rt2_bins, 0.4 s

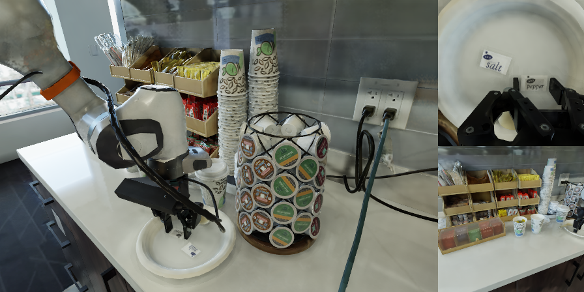R 450 -221 12, 0 0 -100, 14 99 0, 51. Camera 38 -473 453, 86 29 -42, 30 -95 -4

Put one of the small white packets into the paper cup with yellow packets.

0 128 128 133 128 128 127 253
